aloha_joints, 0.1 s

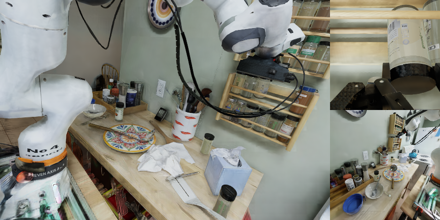R joints 81 -19 -103 -104 25 154 -55, 687 -314 443, 80 8 -59, -9 100 0, 50. Camera -86 -517 503, 69 62 -37, 71 -68 18
[1.422, -0.339, -1.800, -1.811, 0.444, 2.688, -0.964, 0.57]

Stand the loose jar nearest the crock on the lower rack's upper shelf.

[1.430, -0.360, -1.795, -1.831, 0.450, 2.731, -0.982, 0.25]
